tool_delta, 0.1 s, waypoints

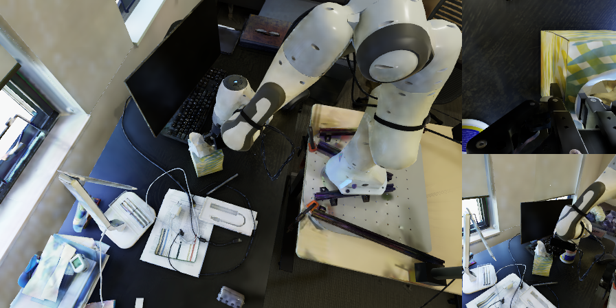R -52 900 486, -19 98 -6, -93 -20 -31, 18. Camera 1015, 0 89 45, 100 0 0

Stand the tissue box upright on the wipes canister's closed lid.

R500511462500500500501
